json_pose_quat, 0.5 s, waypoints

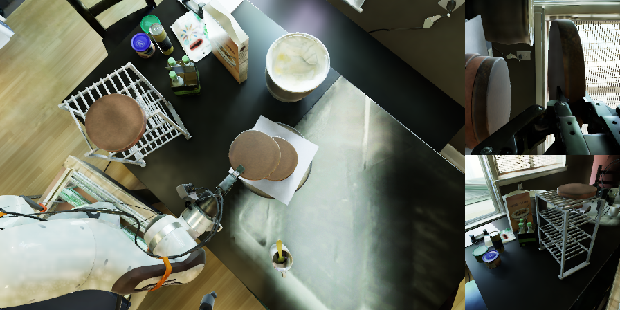R 454 -355 277, 99 -15 -1, 1 1 100, 17. Camera 430 -375 968, 7 9 -99, 54 -84 -4
{"arm": {"position": [0.454, -0.355, 0.277], "rotation": [0.536, 0.538, 0.466, 0.455], "gripper": 0.017}}

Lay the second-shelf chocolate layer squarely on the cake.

{"arm": {"position": [0.496, -0.408, 0.238], "rotation": [0.533, 0.577, 0.454, 0.420]}}
